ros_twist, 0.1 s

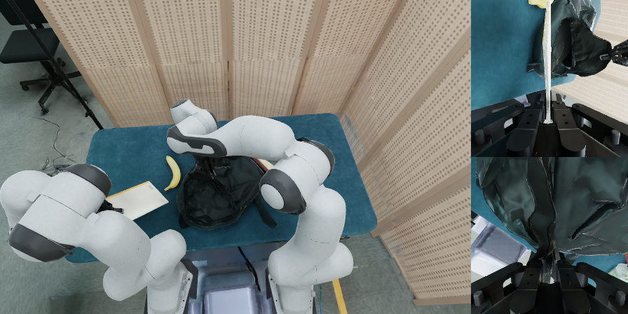R 367 78 217, -39 -29 -87, 76 -64 -12, 9. L 212 442 192, 12 -88 -45, 36 -39 85, 5. Camera -133 -24 1176, 52 0 -85, 0 -100 0

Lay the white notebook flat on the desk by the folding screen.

right_twist: {linear: {x: 0.000, y: 0.000, z: 0.000}, angular: {x: 0.00, y: 0.00, z: 0.00}}
right_gripper: {position: 0.000}
left_twist: {linear: {x: 0.004, y: 0.080, z: -0.182}, angular: {x: -0.06, y: -0.08, z: 0.01}}
left_gripper: {position: 0.000}
